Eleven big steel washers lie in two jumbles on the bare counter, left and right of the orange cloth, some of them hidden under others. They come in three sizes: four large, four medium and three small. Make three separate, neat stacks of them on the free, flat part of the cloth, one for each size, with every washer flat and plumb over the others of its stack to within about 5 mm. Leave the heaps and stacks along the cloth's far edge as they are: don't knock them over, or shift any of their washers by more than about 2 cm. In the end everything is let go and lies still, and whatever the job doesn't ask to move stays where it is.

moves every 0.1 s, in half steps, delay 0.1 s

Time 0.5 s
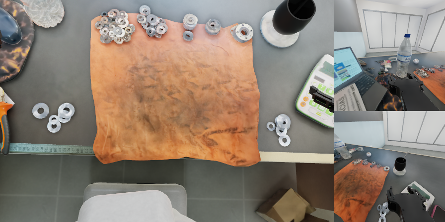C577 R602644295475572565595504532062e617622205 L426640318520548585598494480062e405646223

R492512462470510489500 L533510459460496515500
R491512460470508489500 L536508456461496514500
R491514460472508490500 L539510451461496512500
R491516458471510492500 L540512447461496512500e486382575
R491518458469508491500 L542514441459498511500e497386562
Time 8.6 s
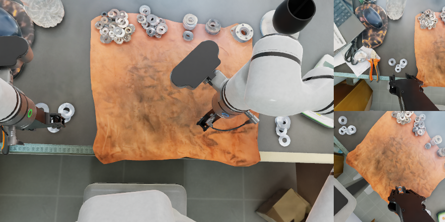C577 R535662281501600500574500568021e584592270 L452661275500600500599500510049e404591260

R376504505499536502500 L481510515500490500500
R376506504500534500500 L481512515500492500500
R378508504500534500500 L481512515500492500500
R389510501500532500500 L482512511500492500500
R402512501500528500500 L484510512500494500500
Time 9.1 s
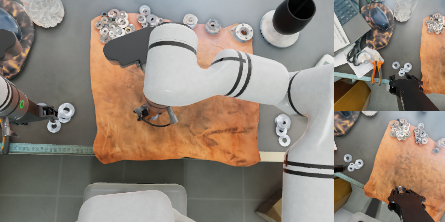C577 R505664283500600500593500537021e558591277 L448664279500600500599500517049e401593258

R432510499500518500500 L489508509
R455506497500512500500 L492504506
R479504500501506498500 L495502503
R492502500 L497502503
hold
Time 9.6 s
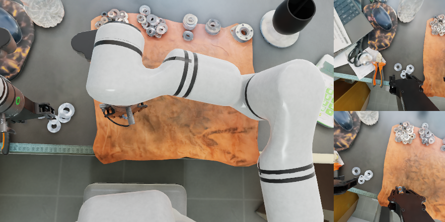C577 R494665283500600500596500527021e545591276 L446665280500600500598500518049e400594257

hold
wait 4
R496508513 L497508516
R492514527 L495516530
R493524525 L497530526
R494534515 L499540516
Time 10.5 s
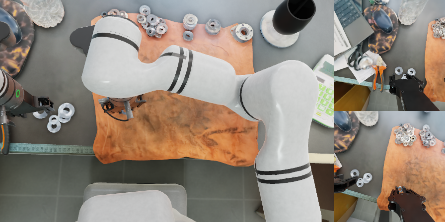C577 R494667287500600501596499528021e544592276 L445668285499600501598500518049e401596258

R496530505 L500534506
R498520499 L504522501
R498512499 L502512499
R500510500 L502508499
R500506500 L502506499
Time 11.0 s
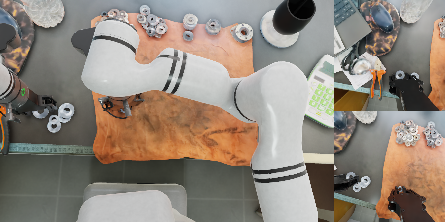C577 R493672288500600500596499527021e543595276 L445673286500600500598500519048e401599258

L502504499
L501504498
L501504498
L502504499
L502504499
L501504498
L501504498
L502504499
L502504499
L501504498
L501504498
L502504499
R500500500500500500514 L502504499500498500483
R500500500500500500509 L501504498500498500483
L501504498500500500490
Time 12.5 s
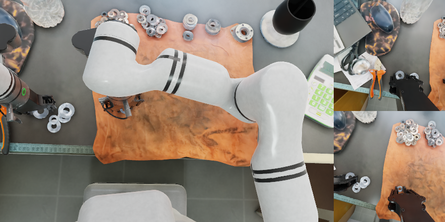C577 R493673288500600500596500527031e544595276 L445673286500600501598500519038e401599258

L499504496498500499494
L499504496498500499494
L501504496498500499494
R500490500 L501496496500500500504
R500482500 L499486496
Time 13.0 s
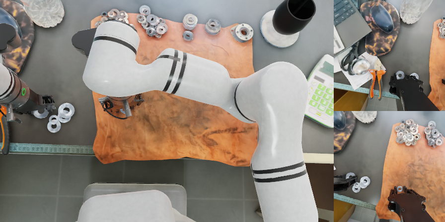C577 R493673288501600500596499527031e543594276 L445673286500600501598500519037e401598258

R500460500 L501464498
R499444502 L499446502
R499462504 L499462504
R499486502 L499486502
hold
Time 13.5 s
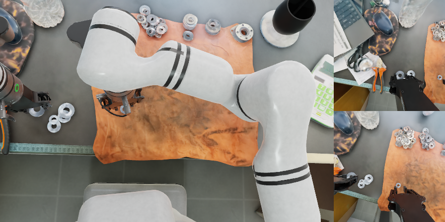C577 R493665288500600500596500528031e544590275 L445666286500600501598500519037e401595259

hold
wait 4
R519496499499508502514 L515496498
R538494497498514501514 L530492498500502500500
R579492494498524501509 L562488495498508499500
R607490489496534501500 L585486494498508499500
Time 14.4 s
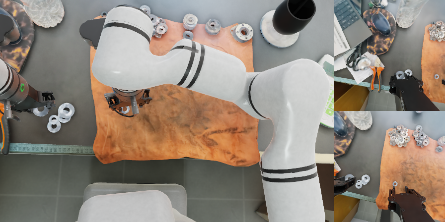C577 R501663286499600499599501517043e553590276 L450664285499600500598500519037e407593262

R628490491496540501500 L602488494500510500500
R628492489496542501500 L604490495500510500500
R631494488496540501500 L606492493500512500500
R631496488496542501500 L604496493500510500500
R631500488496544501500 L604500493500510500500
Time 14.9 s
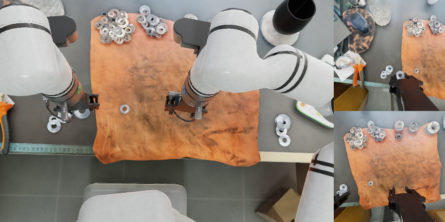C577 R533661283497600495598502480044e582591270 L475662284499600500599501513037e426591272

R631502488496544501500 L604500493501510498500
R631504486496544501500 L605504491501510498500
R632506484496544499500e592504414 L603506490500508500500
R632508484494544498500e578504412 L603510490500508500500
R630512482494544500500 L602512492500508500500
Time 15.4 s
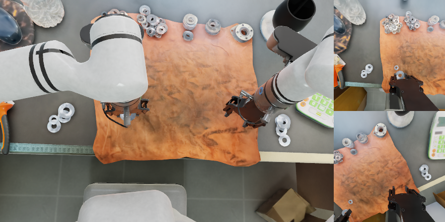C577 R565662280494600493584502445044e607591253 L501662283500600501600500507037e449590274

R617512484496540501500 L592512491499508502500
R604512485496536501500 L582512490500506500500
R574508490496526501500 L559510492
R548506493498518499500 L537510496500504500500
R521502498500508500500 L517506499
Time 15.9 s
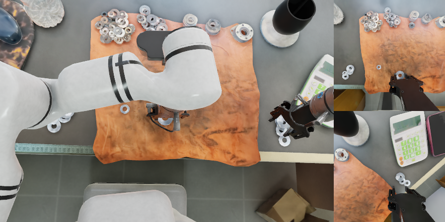C577 R587664277491599492566500425044e616590238 L518664282501600500600499502037e466590271

R509502498 L506504500
hold
hold
hold
R516508515504500495500 L499510518
R533516530510500488500 L498516535
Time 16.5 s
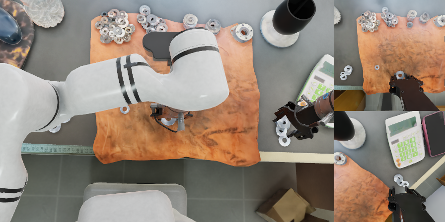C577 R590665278492599493565500424044e617590236 L519665283500600500600500501037e468590271

R528528527512500487500 L499528533
R516538517510500488500 L500536521
R507534504504500493500 L500532508
R500522500 L499522502
R498514499 L501514498
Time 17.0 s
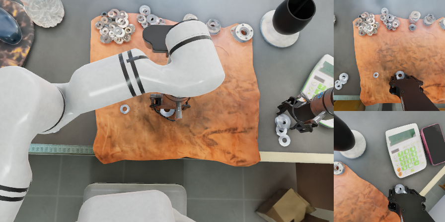C577 R594671282501600500565500424044e617592236 L519671288500600500600500502037e469593271

R498510499 L500510500
R498506499499498502487 L500506500499500502514
R499504498499498502487 L498504499499500502508
R499502498500500500491
R498502499500500500495
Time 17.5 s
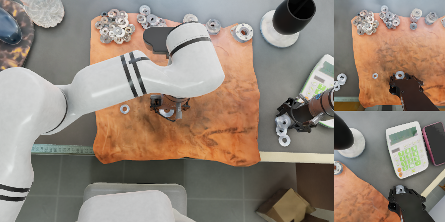C577 R594673282500600500565500424036e617592236 L519673288500600500600500502046e469594271

R498502499500500500495
R498500499500500500495
R498500499500500500505
R498492499 L500492500
R498482499 L500482500
R500462500 L502462501
R503444503 L502444501
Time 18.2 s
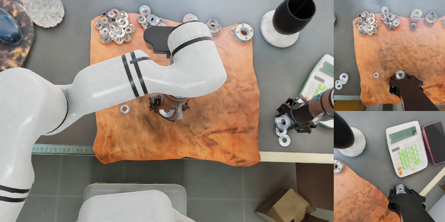C577 R593669281500600500566500425036e617591236 L519670288499600500600501501045e470593270

R505462504 L503460503
R503486503 L503484503
L502496501
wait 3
R484496499500498500500 L486496498
R465492500500494500500 L472494496501502498500
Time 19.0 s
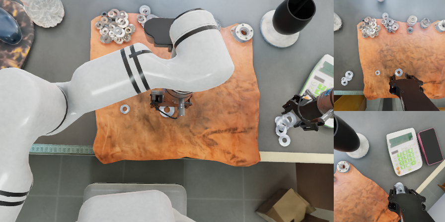C577 R593664282500600500565500424036e616588238 L518664288499600501600501501045e467589271

R427490500500486500500 L441494495500504500500
R400488500500482500500 L421492494500506500500
R381488501499478502500 L408492494500506500500
R379490502499476502500 L406494494500506500500
R377494502502476501500 L402498492500506500500
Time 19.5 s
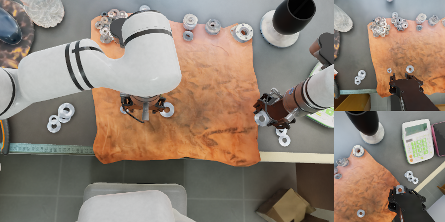C577 R569662282500600500574500433036e608589251 L500663285499600501600501495045e450590274

R377496500502476501500 L402500492500506500500
R377500500500474500500 L402502492500506500500
R375502499500476500500 L405504491500506500500
R375504499499478502500 L403508490500504500500
R377508500499478502500 L403510490500504500500
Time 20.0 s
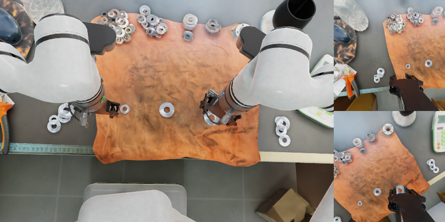C577 R538662282500600500585500448036e587590269 L476663282500600501599500488045e427593272

R390510499500480500500 L411512491500504500500
R401512496500482500500 L421512492500502500500
R430510496500488500500 L443508494
R455506497500492500500 L464506496500500500500
R479504500 L484504497
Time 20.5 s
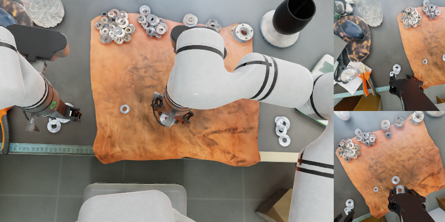C577 R518664282500600500591500458036e569591276 L459665281500600501599500484045e411594266

R492502500 L496502499
hold
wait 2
R507508519 L504508516
R515514540 L506516531
R517526536 L507530527
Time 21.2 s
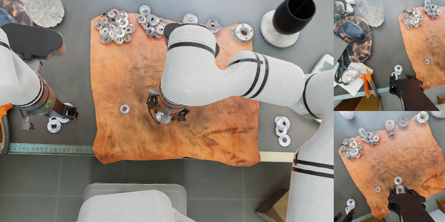C577 R518665286500600500592500460036e567592276 L459667284500600501599500484045e410596265

R510534524 L508538517
R504528507 L503532505
R502520501 L500522500
R500514500 L500514500
R500510500 L501512498
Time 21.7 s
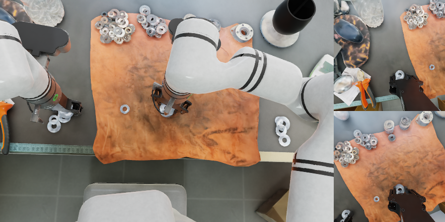C577 R520671289500600500591500459036e569595276 L459673286500600501599500485045e411599266

R499504498499500502514 L501508498498500499486
R501502498500500500509 L501504498498500499486
R500500500500500500505 L501504498500500500491
L501504498499500502495
L501504498498500499495
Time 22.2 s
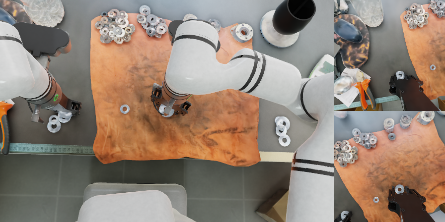C577 R519672289500600500591500459045e569596276 L459673286500600501599500485036e411599266

L501504498498500499495
R500490500 L501494498500500500505
R500482500 L501486498
R500462500 L501464498
R500446500 L499448502
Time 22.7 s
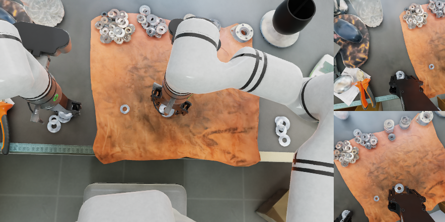C577 R519668288500600499591500459045e569594276 L460670285500600500599500484036e412598266

R499464504 L499464504
R501488504 L497488503
hold
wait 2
R521496494500496500495 L515494498499496502500
R541494489500492500495 L534490497500494500500
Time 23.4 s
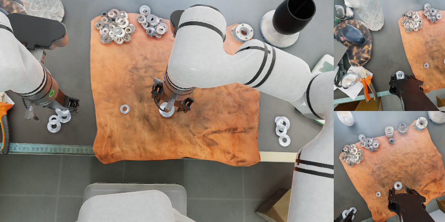C577 R520663288500600500592500460044e572591275 L460665286499600501599501487036e415594268

R583492480500488500500 L573486494500492500500
R612490472500484500500 L595484490498488499500
R632492470501482498500 L614484489499490498500
R634496470501482498500 L614490489500486500500
R639500467501484498500 L618496488500486500500
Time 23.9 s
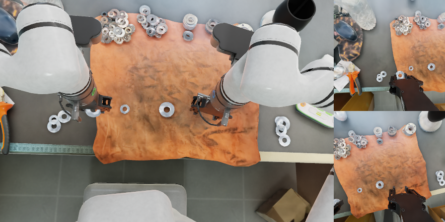C577 R547661281499600500598501478041e594591264 L482661284500600500600500500036e433591273

R639504465501484498500 L618500488500488500500
R637510465499484498500 L616506488500488500500
R636512462499484498500 L614510487500486500500
R623514465498488499500 L601512488500486500500
R612518466498492499500 L591512489500488500500
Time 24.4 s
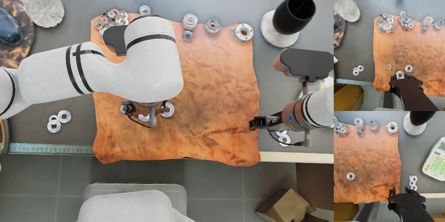C577 R579663273499600500600501499041e615590240 L511662282501600500599499515036e458589273

R580516475498496499500 L562512493499492502500
R553512482499500498500e511514462 L542510493
R523504494e504512485 L518506497
R506504495 L507504498
hold
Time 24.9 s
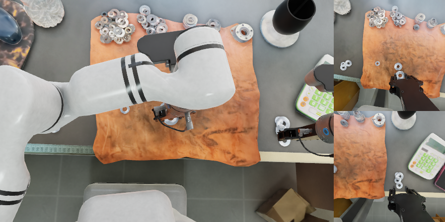C577 R592665270501600500600499501041e620592228 L520663281500600500598500519036e469589270

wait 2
R497508516 L496510520
R497516530 L493516538
R495528530 L494526534
R496538522 L496536522
R497530510 L498532508
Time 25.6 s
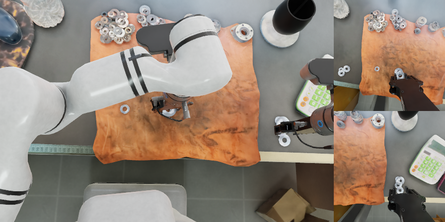C577 R591670275501600500600499501041e619595231 L519668288500600500598500518036e470591270

R497520503 L499522502
R498512501 L501514498
R498510499 L501510498
R500506500500500500483 L500506500500498500514
R501502498500500500483 L500502500500498500510
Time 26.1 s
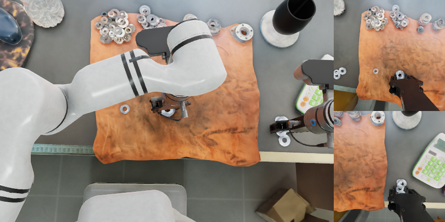C577 R591673276501600501600499501035e619597232 L519671288500600500598500519039e470593270

R499502498499500502490 L500502500500500500505
R499502498498498501495
R499502498498500499495
R499502498500500500495
R498492499500498500505 L498492499
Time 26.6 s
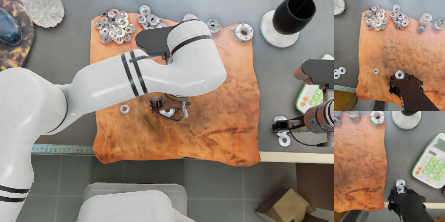C577 R591673276500600501600500501029e619597232 L519671288500600500598500519046e470592270

R499484498 L500482500
R500462500 L500462500
R505444504 L502444501
R505462506 L501460502
R503486503 L501484502
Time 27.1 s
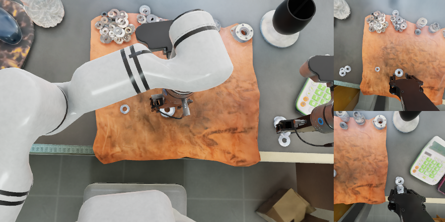C577 R591666275500600500600500502029e619594232 L519664288499600500598500519046e471589270

R501496502 L500496500
R503498503 L500496500
R503498503 L501496498
L501496498
hold
hold
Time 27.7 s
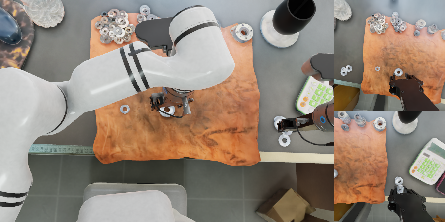C577 R591665275500600500600500502029e618593233 L519664288500600500598500519046e469589270

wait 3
R479496500 L484498497500498500487
R458494502 L470496495500494500487
R417488507 L438496492500490500492
R387486509 L417494486500488500500
R367486513501494502500 L402494486500488500500
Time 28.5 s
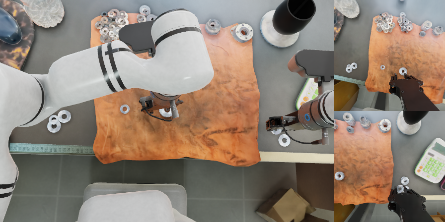C577 R577663276501600500600499498029e613592243 L508662285500600500597500525033e458589273

R363488512501494502500 L400496487500486500500
R361492512501492502500 L398500487500484500500
R362496510501492502500 L398502485500484500500
R360498509499492502500 L396504484500484500500
R360500509500494500500 L396506484500484500500
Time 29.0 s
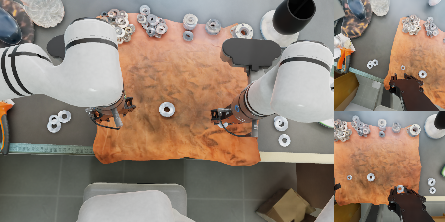C577 R543662279500600500600500499029e592592266 L484662281500600500593500538033e433591273

R360506507 L396510484500484500500
R363508506499494502500 L399512483499484502500
R376510504 L409514484499486502500
R391512502 L418514487500486500500
R423510499 L443512490500490500500
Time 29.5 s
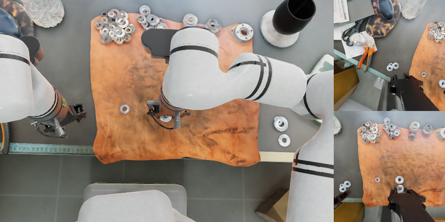C577 R512664282500600500600500501029e565592277 L460664276500600500587500549033e413593267

R449506498 L460508493500492500500
R475504499 L484504497
R490502497 L494502498
hold
hold
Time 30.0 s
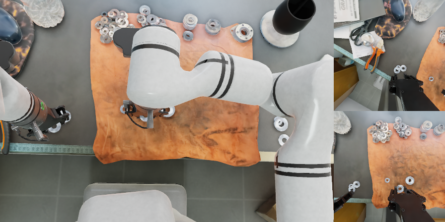C577 R506665282500600500600500501029e556593277 L456665276500600500586500552033e406594262

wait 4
R498508514 L492508514
R497514530 L484516527
R498526529 L484530527
R499536518 L491540516
R500530508 L496534505
R499520502 L500524500
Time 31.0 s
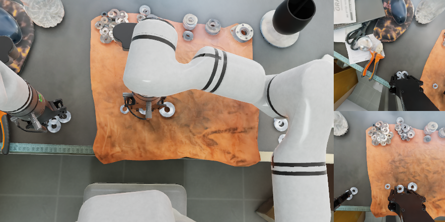C577 R505671288500600500600500502029e556595277 L453672280500600501586500552033e405597261

R498512499 L501514498
R500508500 L501510498
R500504500500500500514 L501506498500502500483
R500502500500500500509 L501506498500500500483
R500502500500500500505 L501506498498500501490
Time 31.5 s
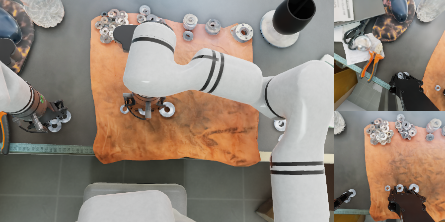C577 R505672288500600500600500501039e556597277 L453673280500600501586499552021e404599261

L500504500498500501495
L501504498500500500495
L501504498500500500495
R501492498 L501494498500500500505
R500482500 L501486498
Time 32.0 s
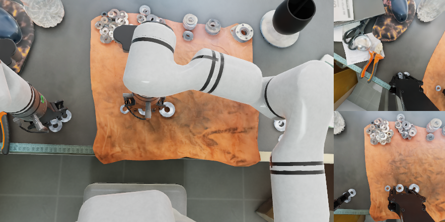C577 R505672287500600500600500501038e556596277 L453673280500600500586500552021e405598261

R500460500 L500464500
R499444502 L499448504
R499462504 L499464504
R499486504 L499488504
R502498501
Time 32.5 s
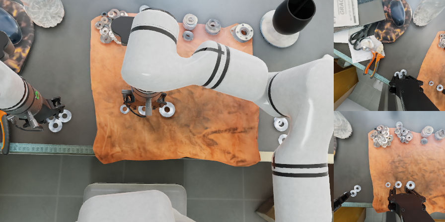C577 R505665287500600500600500502038e556592277 L453666280500600500586500552021e405594262

hold
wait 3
R518498495 L508498500500504500500
R536496490 L516496501500506500500
R572492483 L535494502500510500500
R598490477 L548492501498514499500
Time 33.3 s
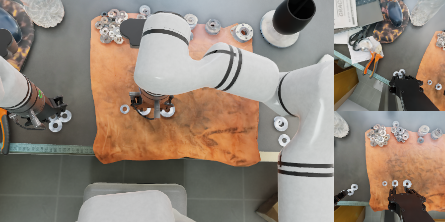C577 R512664285500600500600500502038e564592276 L456665281500600501587500549021e409593264

R616492473 L556490502498518499500
R619494472 L558492502500518500500
R621496471 L560496501500518500500
R623498471 L558498502500518500500
R623502471 L558500502500518500500
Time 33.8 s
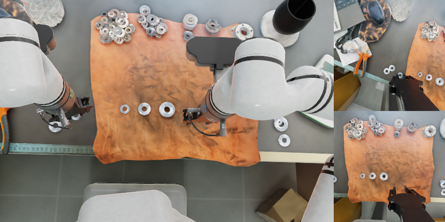C577 R542662277499600500600501503038e591593266 L470663282500600500594500535021e421592270

R623504469 L558500502500518500500
R622506467 L558502502500518500500
R622508467 L558502502500516500500
R622512467 L560504503501516498500
R621514464499506498500 L560506503501516498500
